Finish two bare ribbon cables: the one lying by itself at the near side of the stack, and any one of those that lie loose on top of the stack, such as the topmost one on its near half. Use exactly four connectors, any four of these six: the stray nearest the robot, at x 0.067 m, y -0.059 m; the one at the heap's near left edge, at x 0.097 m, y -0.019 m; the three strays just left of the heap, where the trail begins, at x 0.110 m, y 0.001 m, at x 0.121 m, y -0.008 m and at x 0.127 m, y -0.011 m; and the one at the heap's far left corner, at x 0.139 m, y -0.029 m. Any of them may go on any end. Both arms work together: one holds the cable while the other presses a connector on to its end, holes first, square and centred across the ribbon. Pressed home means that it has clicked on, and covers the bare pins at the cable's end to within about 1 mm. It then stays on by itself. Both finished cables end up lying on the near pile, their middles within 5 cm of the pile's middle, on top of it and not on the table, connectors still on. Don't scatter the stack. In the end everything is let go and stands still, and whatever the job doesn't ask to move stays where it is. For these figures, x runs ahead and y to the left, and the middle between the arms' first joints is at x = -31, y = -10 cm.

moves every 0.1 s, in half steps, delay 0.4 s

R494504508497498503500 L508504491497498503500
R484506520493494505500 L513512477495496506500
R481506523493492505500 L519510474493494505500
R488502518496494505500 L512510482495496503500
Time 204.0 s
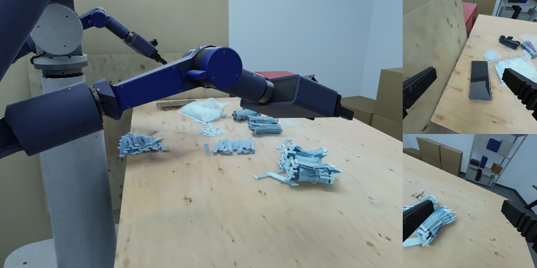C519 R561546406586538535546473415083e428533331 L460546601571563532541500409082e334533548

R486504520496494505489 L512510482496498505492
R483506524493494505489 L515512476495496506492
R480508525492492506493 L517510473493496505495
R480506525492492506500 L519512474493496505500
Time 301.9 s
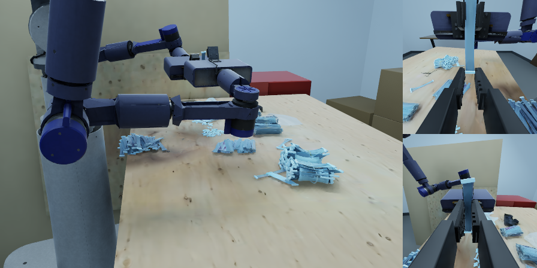C519 R500531493470492595595501530008e441541393 L499545495530518406405499469012e391539576

L500496497500500500514
L500498500500500500511
L500500500500500500505
hold
hold
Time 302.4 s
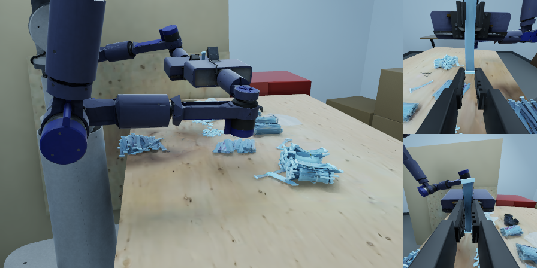C519 R500532493470493595595501530008e441541393 L499544494530518406405500469021e391539576

hold
L495504512
L494506523
L494506523
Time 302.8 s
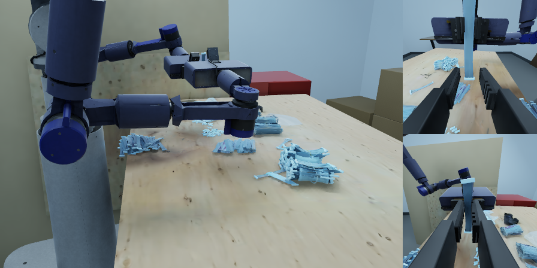C519 R500532493470493595595501530008e441541393 L499544494530517406405500469023e391539577

L493502525
L491500526
L491500526
L491498526
L493498518
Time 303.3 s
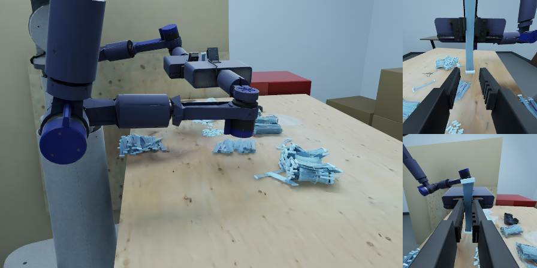C519 R500532493470493595595501530008e441541393 L498544498530518406405500470023e390539578

R497504500497500497500 L495496519
R493506499493500496500 L494494523
R491508498491500498500 L491494526
R493508499493500496500 L491494526
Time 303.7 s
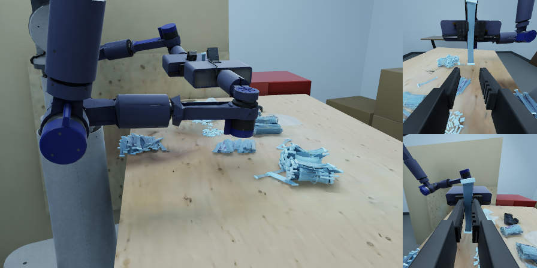C519 R500533493470493595595501530008e440541392 L496543504530518406405500469023e388538582

R494506501 L494496516
R488512498488500495500 L496496515
R481520498479500494500 L495492519
R480522496478498492500 L492492522
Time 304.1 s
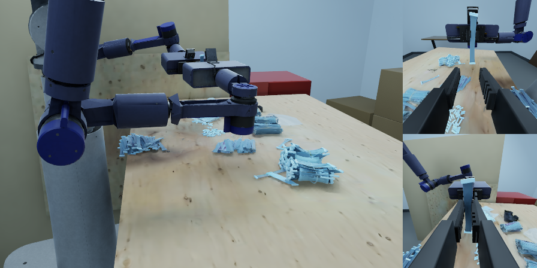C519 R499534493470499596596500530008e440541391 L495542509530518406405500469023e387538584

R488514498487498497500 L496496515
R488514498487500497500 L499498504
R481518498482500493500
R480520496479500491500
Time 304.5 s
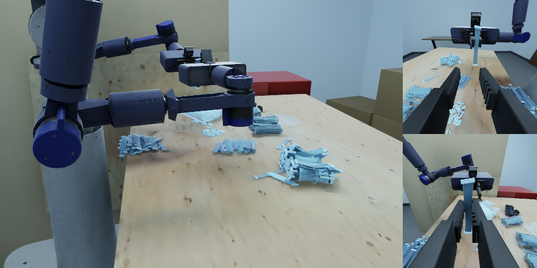C519 R495538492470512595595500530008e439542388 L494541513530518406405500469023e386537585

R487514497485500496500
R486514499485498496500
R481520498479498494500
R480520496478500492500
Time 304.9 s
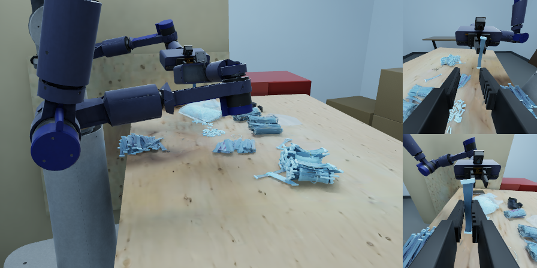C519 R492541492471525592595499530008e438542386 L494540513530518406405501469023e385537586

R488512498487500494500
R487514497487500494500
R483520496481500495500
R480522496479498494500
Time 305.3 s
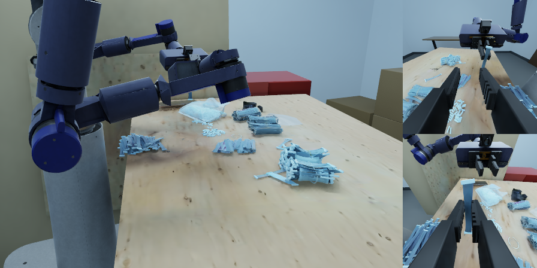C519 R489545492472537588595500530008e438542385 L494540513530518406405500469023e385537586

R487514500487498494500
R487512500487500494500
R483518496479500494500
R480520496478500492500
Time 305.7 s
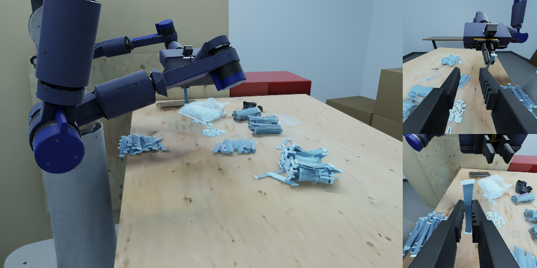C519 R486549491473549583595500531008e438542384 L494540513530518406405500469023e385537586

R488512498487500494500
R486512499488498495500
R483518496481500495500
R480520496478500492500
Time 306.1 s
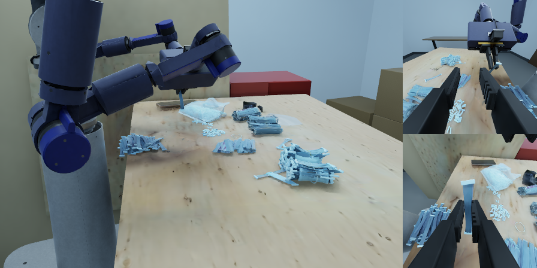C519 R483553490476561575595499531008e438542384 L494540513530518406405500469023e385537586

R488512498487498494500
R488512498485498496500
R483518496481500495500
R478520498481500492500
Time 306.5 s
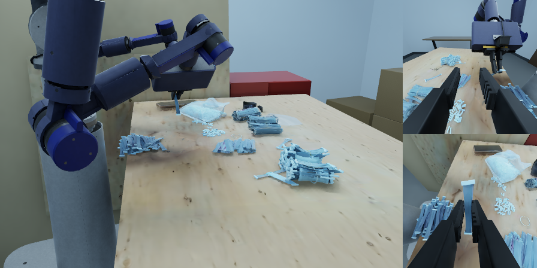C519 R479557489478572566595499532008e439541386 L494540513530518406405500469023e385537586

R487512500487500494500
R488512498485500496500
R483518496479500494500
R480520496478498492500
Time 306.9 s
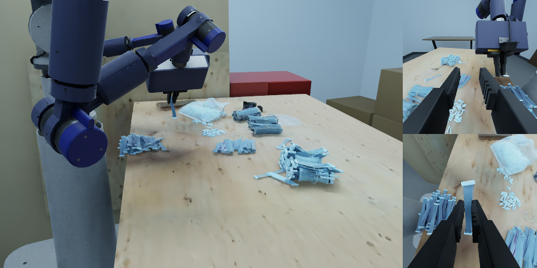C519 R476560489481580557595499532008e440541388 L494540513530518406405500469023e385537586

R488512498487498494500
R488512498488500495500
R483518496481500495500
R480518496478498492500
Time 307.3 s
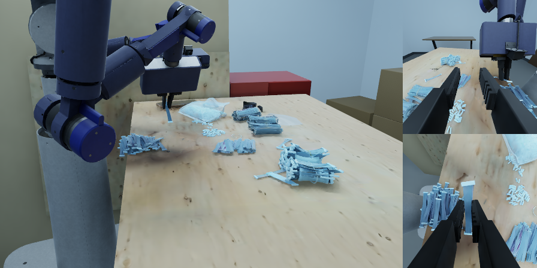C519 R473563488485588545594499533008e441540391 L494540513530518406405500469023e385537586

R487510500487500494500
R487512500487500494500
R484518497481500495500
R481518498479500494500
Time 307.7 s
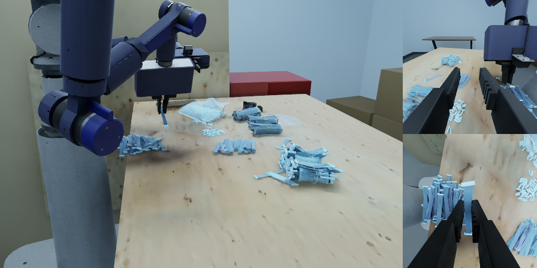C519 R470567487488593534594500533008e442539394 L494540513530518406405500469023e385537586

R488512498487500494500
R488512498487498494500
R484516497481498495500
R481514498481500495500
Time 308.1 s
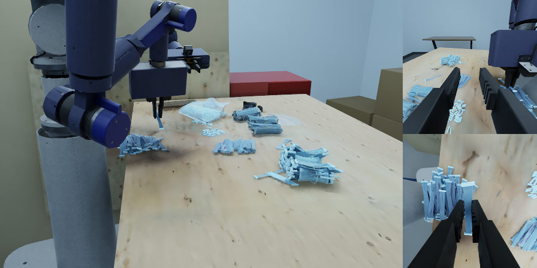C519 R466570486492597522594500533008e442538398 L494540513530518406405500469023e385537586

R486510499487500494500
R488512498488500495500
R488512498487500497500
R488510498488500495500
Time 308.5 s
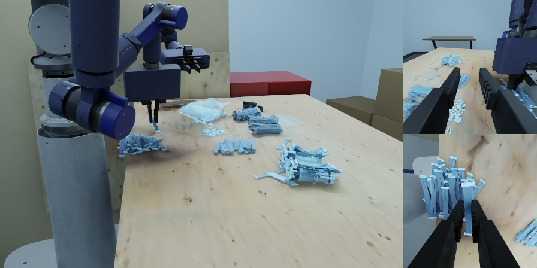C519 R463573486497600509594500534008e443537403 L494540513530518406405500469023e385537586

R491510498488500495500
R491510498490500497500
R493506499493500496500
R494504501494498498500
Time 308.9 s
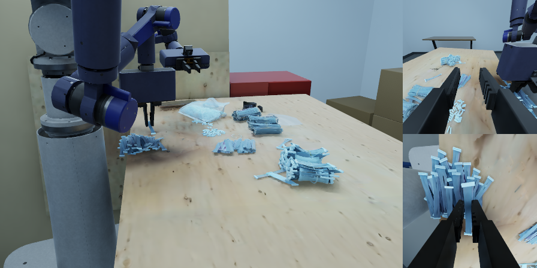C519 R461576485500600500594500534008e443535406 L494540513530518406405500469023e385537586

R497506500
R497508500498500499500
R498508499496502499500
R498506499
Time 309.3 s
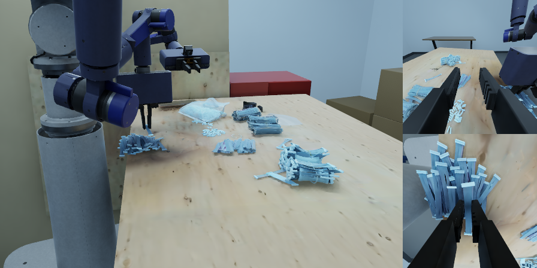C519 R459577485501600495594501534008e443534408 L494540513530518406405500469023e385537586

R497506500
R497506500
R498506499498500499500
R498506499
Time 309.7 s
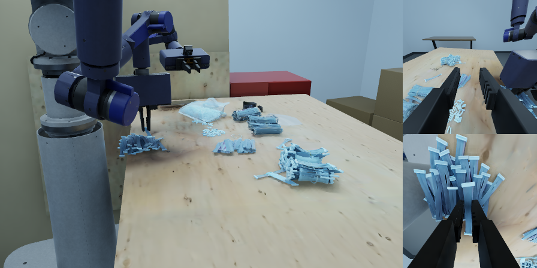C519 R459579485502600493594501534008e443534409 L494540513530518406405500469023e385537586

R497506500498500499500
R497508500
R500508500497500500500
R498506499
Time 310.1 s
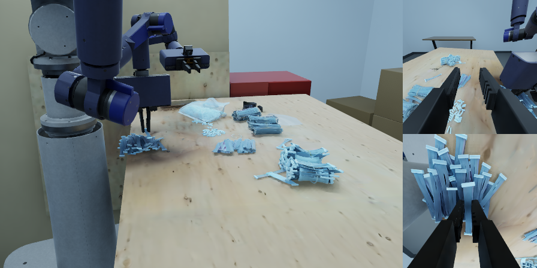C519 R459580484502600492594501534008e443534409 L494540513530518406405500469023e385537586

R497506500498500499500
R498504499
R500502500
hold
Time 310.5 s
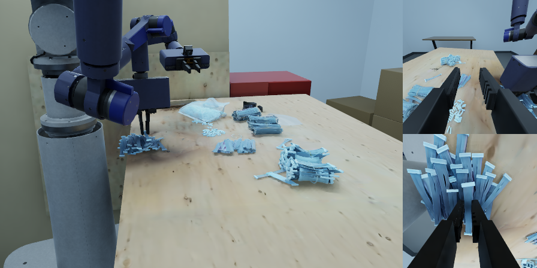C519 R458582484502600490594501534008e443534409 L494540513530518406405500469023e385537586

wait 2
R500502500
R500504500
R500506500
R500506500
R500506500
R500506500
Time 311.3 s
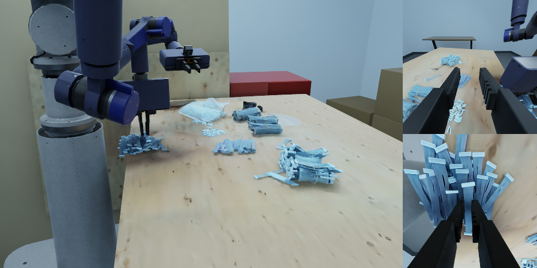C519 R458582484503599490594501534008e443534409 L494540513530518406405500469023e385537586

R500506500
R500506500
R500506500
R500500500
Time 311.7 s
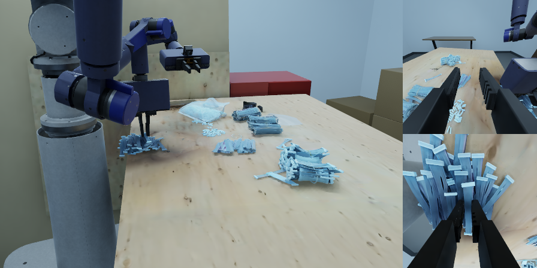C519 R458583485503599490594500534008e443534409 L494540513530518406405500469023e385537586

R500500500
hold
R500498500
hold
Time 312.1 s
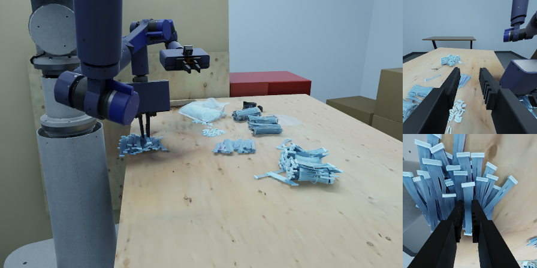C519 R458584485503599490594500534008e443534409 L494540513530518406405500469023e385537586

hold
R500496500
R500494500
R500496500500500500509
R500498500500500500509
R500498500500500500506
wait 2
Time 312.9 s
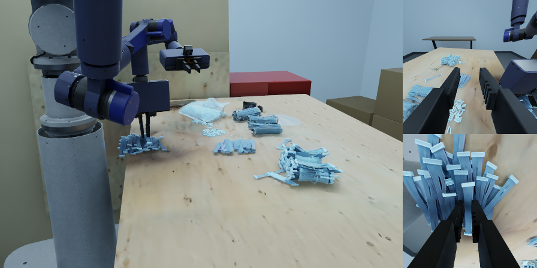C519 R458584484503599490594500534014e443534409 L494540513530518406405500469023e385537586

hold
R500482500
R500466500
R500436503
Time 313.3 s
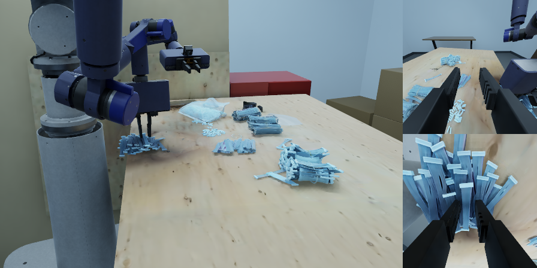C519 R458584484503599490594500534017e443534409 L494540513530518406405500469023e385537586

R500412503
R500444503
R502486501
hold
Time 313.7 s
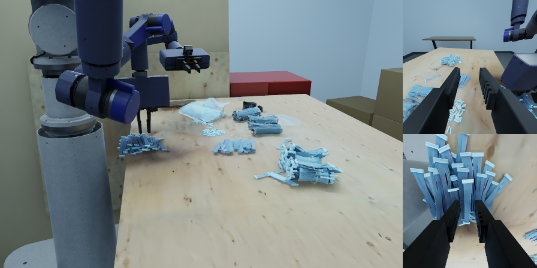C519 R458574484503599489594501533017e444533411 L494540513530518406405500469023e385537586

hold
hold
hold
hold
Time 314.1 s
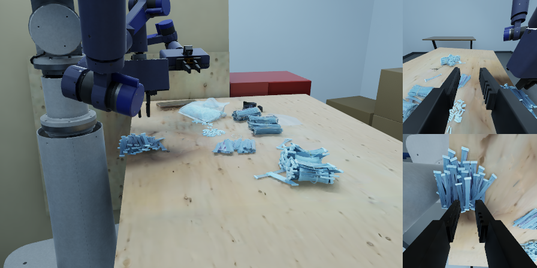C519 R458569485503599490594500533017e444532414 L494540513530518406405500469023e385537586

hold
hold
hold
hold
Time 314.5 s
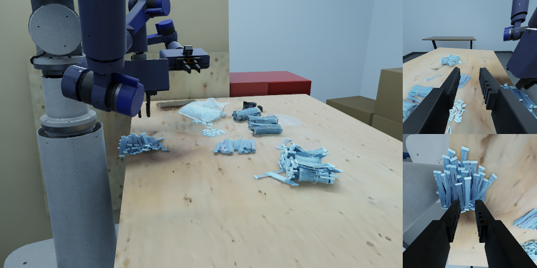C519 R458569485503599490594500533017e444532414 L494540513530518406405500469023e385537586

hold
hold
hold
hold
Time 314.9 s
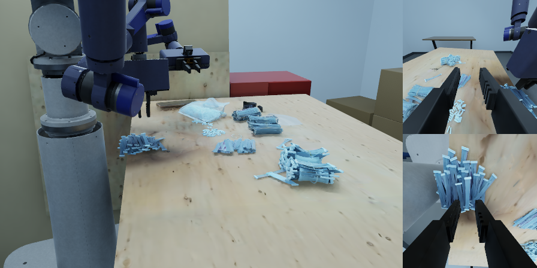C519 R458569485503599490594500533017e444532414 L494540513530518406405500469023e385537586

done
